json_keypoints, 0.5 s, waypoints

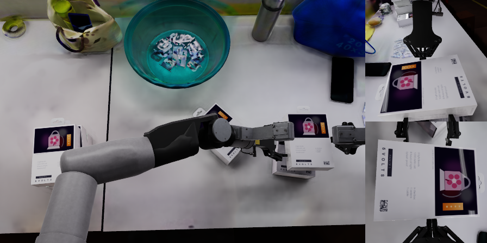R 385 -448 116, 17 40 -90, 98 -4 17, 0. L 385 -308 105, 5 -83 -56, -99 4 -14, 70. Camera 147 -9 1021, 32 -1 -95, -2 -100 0
{"right": {"points": [364.6, -496.3, 223.7, 375.6, -448.0, 114.0, 395.3, -448.9, 117.4]}, "left": {"points": [379.8, -208.8, 171.9, 340.7, -306.6, 98.6, 430.2, -310.0, 111.2]}}

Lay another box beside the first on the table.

{"right": {"points": [360.5, -428.5, 268.0, 367.6, -378.9, 158.5, 387.3, -378.3, 161.9]}, "left": {"points": [359.1, -156.8, 220.5, 324.6, -258.2, 150.1, 414.0, -257.5, 163.1]}}
